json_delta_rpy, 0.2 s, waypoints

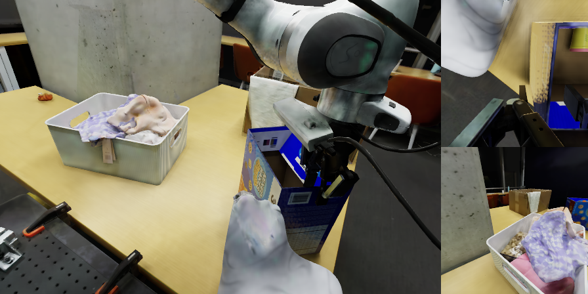R 599 -400 217, -2 -1 -100, 72 69 -2, 46. Camera 173 -424 544, 72 43 -54, 55 -83 7

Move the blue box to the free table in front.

{"arm": {"position": {"x": -0.2, "y": 1.9, "z": -10.5}, "rotation": {"roll": 0.6, "pitch": -0.9, "yaw": -0.1}, "grip": 0.07}}
